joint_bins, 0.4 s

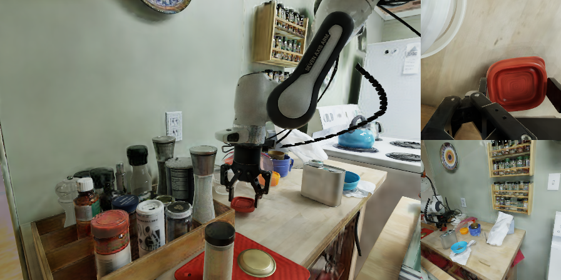R joints 21 19 15 -133 -1 154 -76, 415 322 27, -4 8 -100, -94 -35 1, 70. Camera 56 772 321, 73 -65 -20, -67 -75 1

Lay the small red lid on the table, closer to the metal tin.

120 100 139 90 149 139 107 87
